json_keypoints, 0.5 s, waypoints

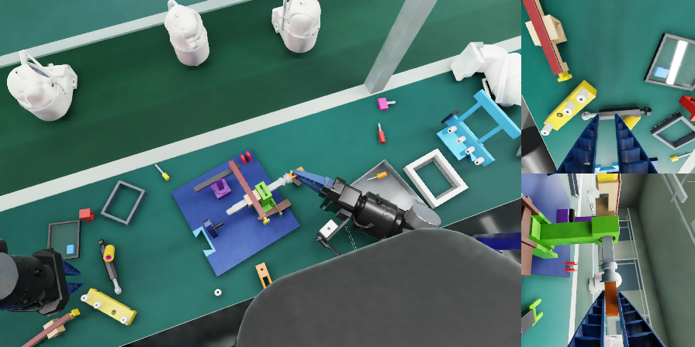R 370 -146 112, 74 68 1, -1 0 100, 14. L 310 384 80, 2 -9 -100, 100 3 1, 19. Camera 144 23 878, 31 -11 -94, -33 -95 0
{"right": {"points": [281.1, -226.9, 110.8, 369.8, -145.8, 95.0, 369.4, -145.9, 129.0]}, "left": {"points": [308.4, 394.9, 199.2, 330.0, 384.7, 80.0, 290.7, 383.3, 79.5]}}

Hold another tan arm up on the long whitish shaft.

{"right": {"points": [281.0, -226.7, 110.8, 369.6, -145.6, 102.1, 369.3, -145.7, 122.1]}, "left": {"points": [233.6, 492.5, 190.6, 248.1, 504.0, 70.5, 211.1, 494.2, 71.2]}}
